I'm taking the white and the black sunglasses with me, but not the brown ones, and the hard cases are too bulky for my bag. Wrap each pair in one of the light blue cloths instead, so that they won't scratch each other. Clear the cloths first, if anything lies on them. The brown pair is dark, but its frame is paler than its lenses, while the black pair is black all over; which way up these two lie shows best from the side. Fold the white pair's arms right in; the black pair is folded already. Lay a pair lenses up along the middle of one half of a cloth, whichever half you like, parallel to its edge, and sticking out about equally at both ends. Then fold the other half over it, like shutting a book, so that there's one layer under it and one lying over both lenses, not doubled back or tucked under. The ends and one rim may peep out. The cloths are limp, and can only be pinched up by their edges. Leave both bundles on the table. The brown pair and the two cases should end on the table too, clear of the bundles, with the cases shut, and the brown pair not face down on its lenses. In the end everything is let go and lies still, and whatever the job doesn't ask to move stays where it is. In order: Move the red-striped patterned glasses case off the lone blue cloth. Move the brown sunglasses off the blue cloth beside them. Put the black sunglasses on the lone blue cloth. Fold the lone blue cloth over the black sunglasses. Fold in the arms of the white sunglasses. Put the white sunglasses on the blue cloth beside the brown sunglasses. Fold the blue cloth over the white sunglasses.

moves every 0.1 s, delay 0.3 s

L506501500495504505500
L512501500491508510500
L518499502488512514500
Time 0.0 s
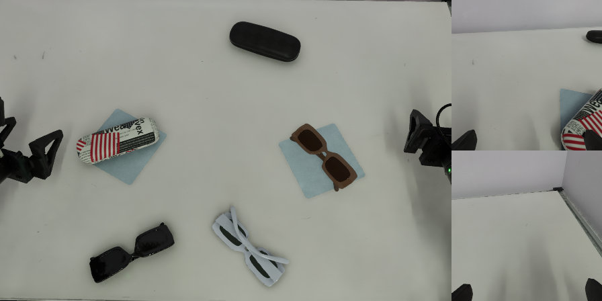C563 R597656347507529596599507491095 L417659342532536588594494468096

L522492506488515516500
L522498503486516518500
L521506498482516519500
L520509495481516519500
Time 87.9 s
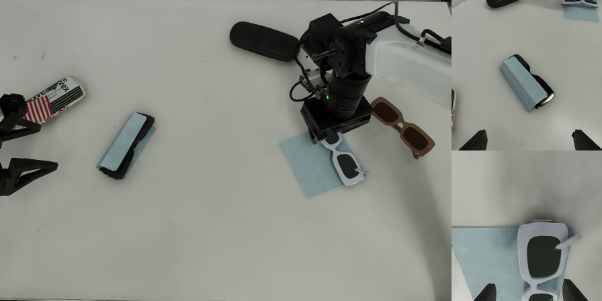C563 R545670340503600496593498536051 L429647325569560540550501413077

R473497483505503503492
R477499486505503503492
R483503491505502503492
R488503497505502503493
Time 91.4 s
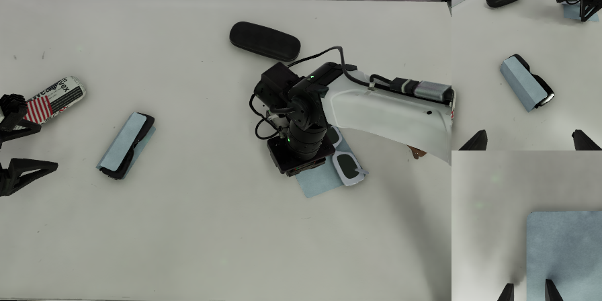C563 R532679329502600499594499535019 L429647325569560540550500413077

R499498501501500501493
R500499500500500500495
R500499500500500500495
R500499500500500500495
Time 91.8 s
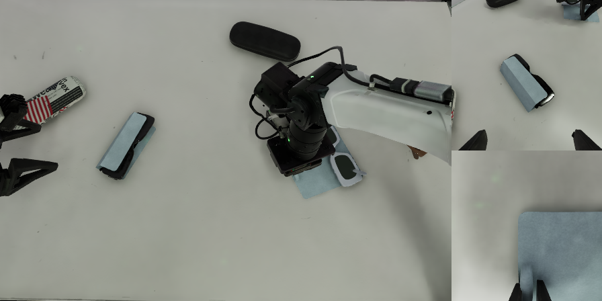C563 R532679329502600499594499535009 L429647325569560540550500413077

R500499500500500500495
R501492501500500500505
R502486501
R504481503
R506475504
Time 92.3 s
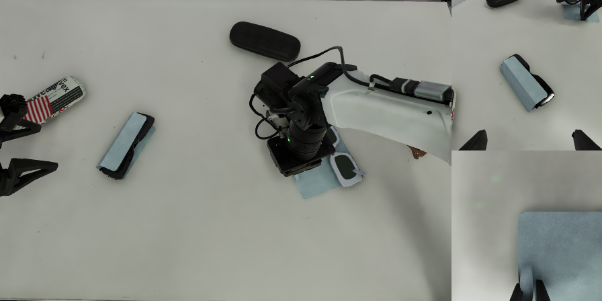C563 R532679329502600499594499535008 L429647325569560540550500413077

R509472505
R511472505
R510479504
R508486503
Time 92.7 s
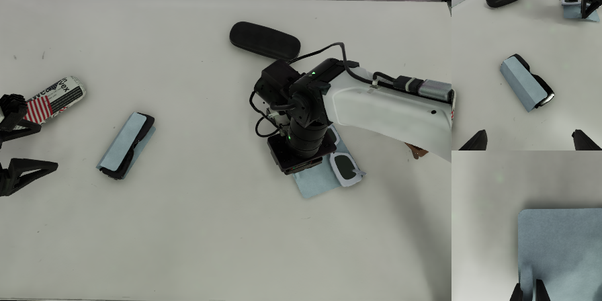C563 R532675329502600499594499535008 L429647325569560540550500413077

R505491501
R504493501
R503493501
R503493501
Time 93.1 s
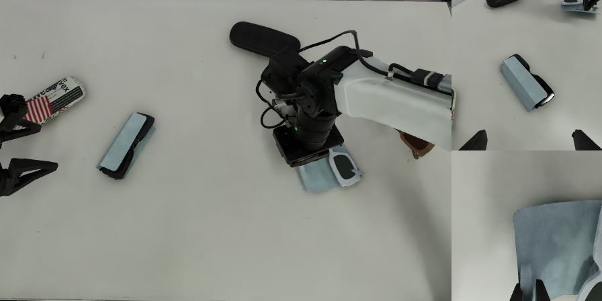C563 R533671330501600500594499534008 L429647325569560540550500413077

R503494502
R503495502
R501497501
hold
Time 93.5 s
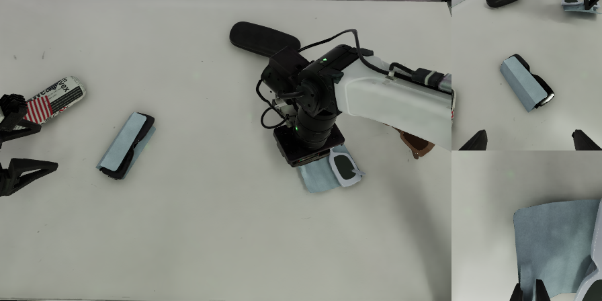C563 R534670330502600499594499535008 L429647325569560540550500413077

hold
hold
hold
R505496503499500504500
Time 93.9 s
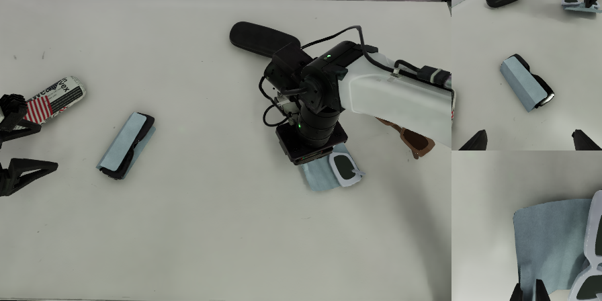C563 R534670330502600499594499535008 L429647325569560540550500413077

R511491505498500508500
R517487507496500512500
R521488507495500514500
R522494503494499514500
R520501499492497514500
R519507498492496513500
